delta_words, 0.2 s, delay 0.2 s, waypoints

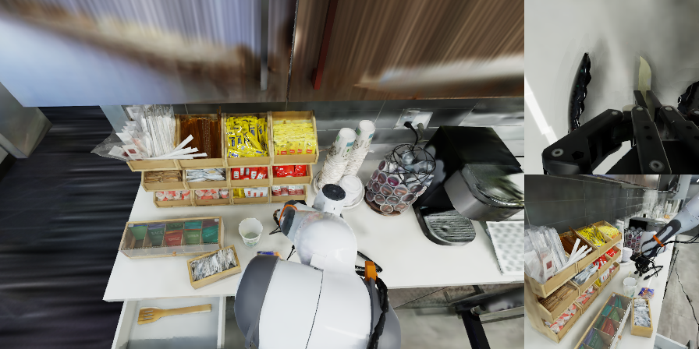R 213 929 394, 0 100 0, 24 0 97, 8. Camera 943, 1 79 61, 100 -1 0

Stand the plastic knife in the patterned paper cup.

R right 1 up 2 near 2 tipaway 0 close 7
